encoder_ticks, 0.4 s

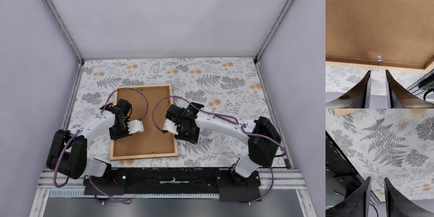R joints 55 93 70 -67 1 -20, 153 -104 105, -1 -1 -100, 97 -23 -1, 21. L joints -20 80 44 -54 -2 56, 192 273 47, 1 3 -100, -97 -23 -2, 21. Camera -158 19 959, 49 2 -87, 1 -100 -2
2675,3109,2849,1283,2055,1818,21,1818,2956,2553,1433,2022,2689,21

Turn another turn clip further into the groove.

2675,3109,2849,1283,2055,1818,21,1818,2957,2552,1431,2028,2689,22
